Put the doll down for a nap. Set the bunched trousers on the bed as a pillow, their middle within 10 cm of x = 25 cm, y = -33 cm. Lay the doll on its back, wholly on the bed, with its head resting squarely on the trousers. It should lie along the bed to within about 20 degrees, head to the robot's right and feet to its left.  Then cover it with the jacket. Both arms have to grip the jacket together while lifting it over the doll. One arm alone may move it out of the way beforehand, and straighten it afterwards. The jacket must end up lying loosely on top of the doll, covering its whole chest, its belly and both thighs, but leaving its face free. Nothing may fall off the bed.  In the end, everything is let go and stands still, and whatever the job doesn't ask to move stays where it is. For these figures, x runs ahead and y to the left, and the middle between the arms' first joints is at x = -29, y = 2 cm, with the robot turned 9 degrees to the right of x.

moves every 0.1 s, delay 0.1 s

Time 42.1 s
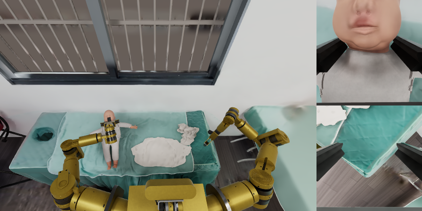C551 R609789381494600506575500566090e671716346 L394784429470573562594511532080e362724343

L500492499
L501498500
hold
hold
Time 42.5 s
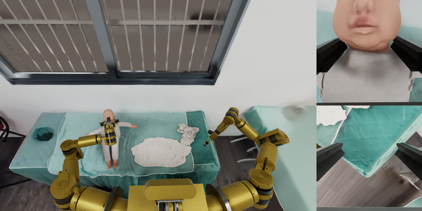C551 R609789381494600506575500566090e671716346 L394782429470571564594511533080e361724343

L501500500499501500490e499500500
L504502501498503500490e501500500
L510503502498505501490e503501501
L515504501497506502490e507502503
L520506501495509502490e509503504
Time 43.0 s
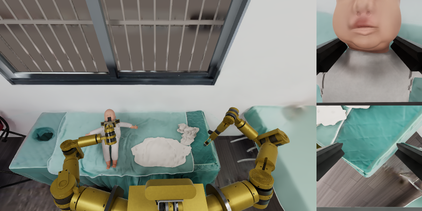C551 R609789381494600506575500566090e671716346 L397783429472573563595513527080e362724343

L526508502494511502490e510504504
L529508502493512502490e512504504
L534509501493514501490e513504504
L538509501493516501490e514505504
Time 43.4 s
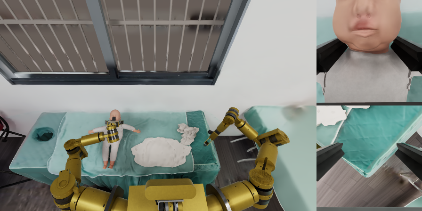C551 R609790381494600506575500566090e671716346 L411787430483579559598518504080e368726346

L541510500493518502490e516506504
L546509498493519501490e518506504
L549509496493520500490e518506504
L551508496494521499490e519506504
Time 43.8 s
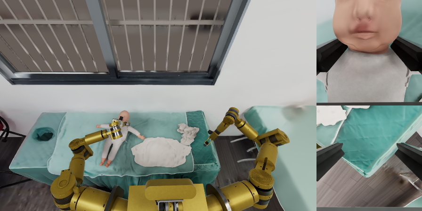C551 R609790381494600506575500566090e671716346 L427791430496584554595519477080e374728347

L553506494494522499490e520507503
L555505492495522498490e521507503
L558504491496523497490e521506502
L557503489497523497490e521506502
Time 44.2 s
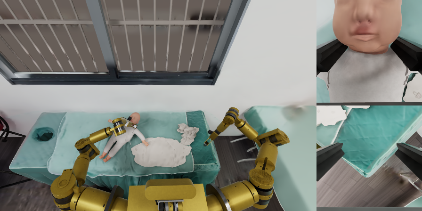C551 R609790381494600506575500566090e671716346 L449793428515587546582515445079e382730348

L557500488498522496490e521506501
L556499487499522495490e521507500
L555497486500522494490e520506500
L553496485500520494490e520506499
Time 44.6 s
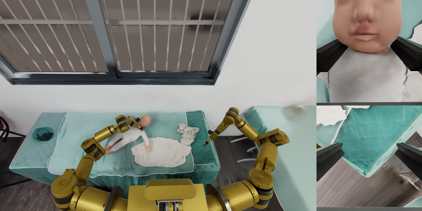C551 R609790381494600506575500566090e671716346 L471793424533587537561510421079e390733349

L550494486501519494490e520505499
L549493485502518493490e519505499
L544493486502516494490e517504498
L540493486502515494490e517503498
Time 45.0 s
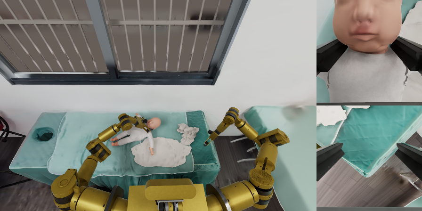C551 R609790381494600506575500566090e671716346 L490791420549582529539509408079e397735349

L536492487502513494490e515503498
L531493489502511494490e512503498
L526493491502509495490e510503498
L521494492502507496490e508502498
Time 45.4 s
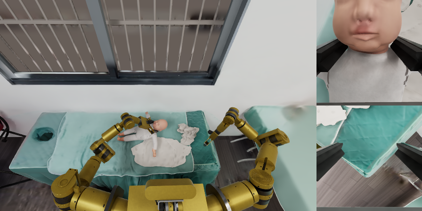C551 R609790381494600506575500566090e671716346 L503788416559578522523510403079e402736348

L516495494502505497490e506502499
L509498496501503498490e504501499
L504499498e502500500
hold
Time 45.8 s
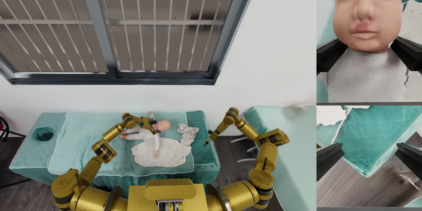C551 R609790381494600506575500566090e671716346 L507788415562576521519511402079e404737348

hold
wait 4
L501506500500500502490
L502512500500500504490
L503514499500500505490
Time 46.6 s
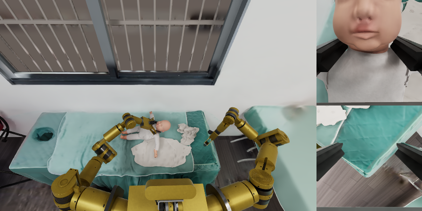C551 R609790381494600506575500566090e671716346 L508789415561577521519511402079e405736348

L503514499500499504490
L502511500500499503490
L501512499500500504490
L502513499500500504490
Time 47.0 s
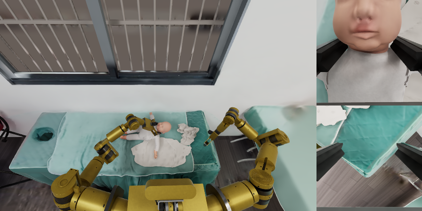C551 R609790381494600506575500566090e671716346 L509795414556580521518513403079e410735348

L503514499500500504490
L502514499500500505490
L502514500500499505490
L503514500500499504490
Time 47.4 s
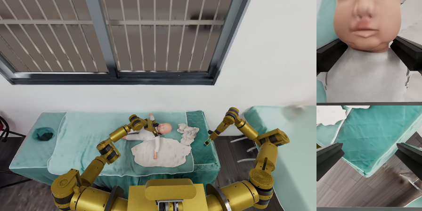C551 R609790381494600506575500566090e671716346 L510800415551583522518515403079e414735348

L503515499500500504490
L502511499499500503490
L502510499500500503490
L502512500500499504490
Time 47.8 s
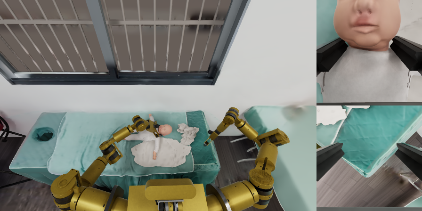C551 R609790381494600506575500566090e671716346 L510804415547586522517515403078e419733347

L502515499500500505490
L503514499500500505490
L502514498500500505490
L502512498500500504490
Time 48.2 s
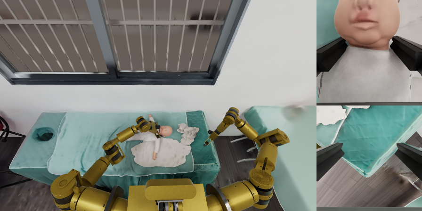C551 R609790381494600506575500566090e671716346 L512810415541589522517516403078e425732346

L502511499
L501512499500500502490
L500512499
L500510499e500498501
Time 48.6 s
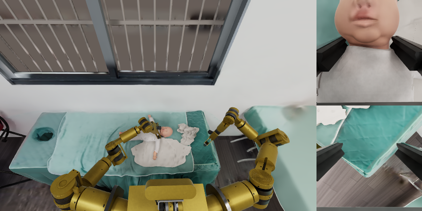C551 R609790381494600506575500566090e671716346 L512813416539589523517517403078e428731345

L499507499500500500515e497498502
L496504500500499501514
L498503499499500501513
L498502499
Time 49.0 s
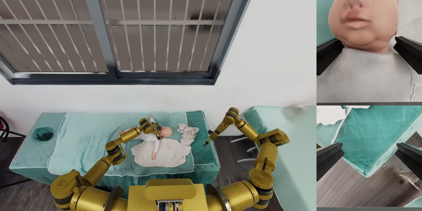C551 R609790381494600506575500566090e671716346 L512816415538590522516517403091e429730345

hold
hold
hold
L498495498
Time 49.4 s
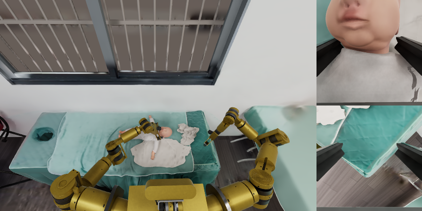C551 R609790381494600506575500566090e671716346 L512816415538590522516517403091e428730345

L495489497
L494487498
L493488499
L494490499
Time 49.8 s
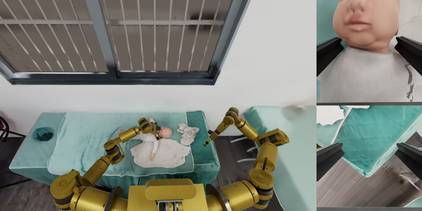C551 R609790381494600506575500566090e671716346 L510811413537590522515517403091e425730347

L495489500
L495488499
L495486499
L495486499
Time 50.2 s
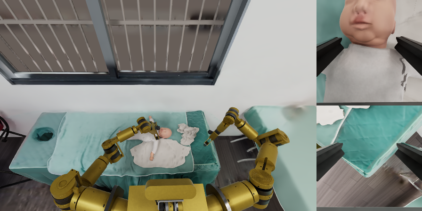C551 R609790381494600506575500566090e671716346 L508807412537590521516516403091e422729348

L496486500
L496486499e489494506
L495485499e489493506
L495490501
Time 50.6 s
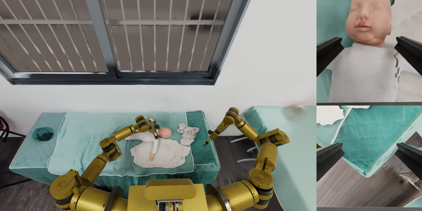C551 R609790381494600506575500566090e671716346 L507801411538590521516516403091e419728350

L498490501
L498487500
L498485500
L498485500
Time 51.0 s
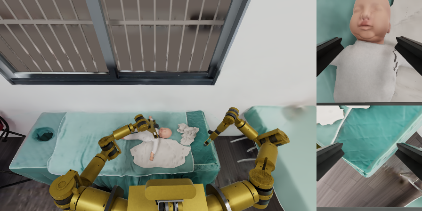C551 R609790381494600506575500566090e671716346 L505797411537590521516517403091e417725351

L498485500
L498485500
L499485500
L499490501
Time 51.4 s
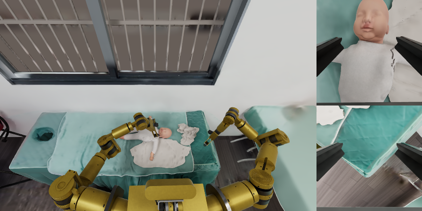C551 R609790381494600506575500566090e671716346 L505791410537590521516517403091e416723352

L499490501
L499487500
L499484500
L499485500
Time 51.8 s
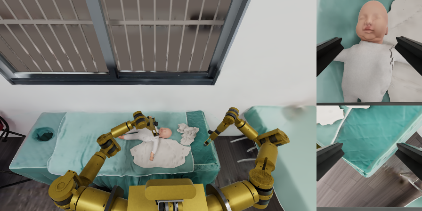C551 R609790381494600506575500566090e671716346 L504787410537590521516517403091e416721353

L499492501
L500497501
hold
hold
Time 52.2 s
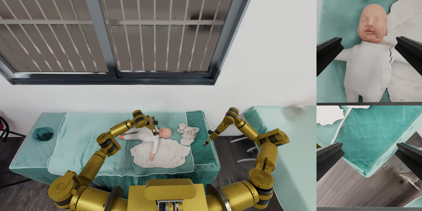C551 R609790381494600506575500566090e671716346 L504784410537590522516517403091e416720353

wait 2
L499500500500499499500e498502500
L497502498499497500500e497503500
L494504495497495500500e498502500
L492505492495493500500e497504500
L489506491494491500500e496505499
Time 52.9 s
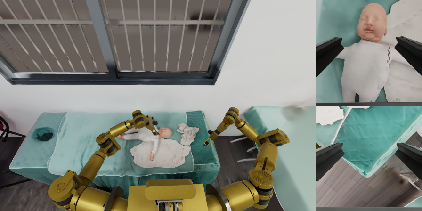C551 R609790381494600506575500566090e671716346 L502785408536591521523513404091e415720353

L488507489493489500500e495506499
L485508487492487501500e494507499
L482508486491485501500e493508499
L481508485491484501500e491509499
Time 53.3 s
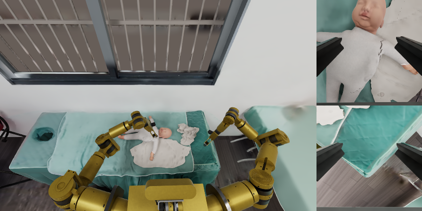C551 R609790381494600506575500566090e671716346 L496788403532593516542501409091e413723353

L478509484491483501500e490510498
L477509483491481502500e490511498
L475509483491480502500e491510498
L474509483491480502500e490511497
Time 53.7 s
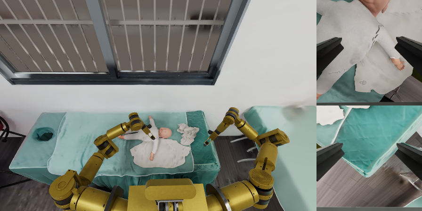C551 R609790381494600506575500566090e671716346 L486792396526596512566491425091e409726352

L472509483491478503500e490511497
L471507483492478504500e490510497
L471506484493478504500e490510497
L470506485493477503500e489511496
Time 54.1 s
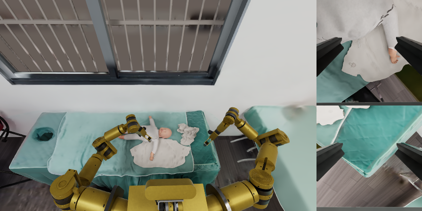C551 R609790381494600506575500566090e671716346 L474795388518598507588487454091e405731351

L470506485494478503500e489511496
L470505486495478504500e490510496
L471504487495478505500e491509496
L472504488496479504500e491508496
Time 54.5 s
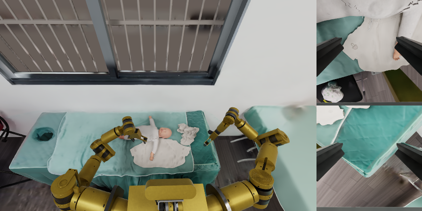C551 R609790381494600506575500566090e671716346 L462796382511599503599490487091e401735349

L473503489497480504500e490509496
L474503490497482504500e491508496
L477502491498483503500e492507496
L478501492499484503500e492507496
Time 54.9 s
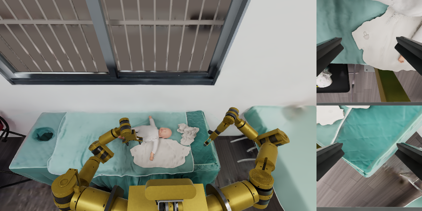C551 R609790381494600506575500566090e671716346 L451797377505600501599495516091e398737347

L480501493499486503500e493506497
L484501495500488503500e495504497
L487501496500491502500e496504498
L491501497500494501500e496503498
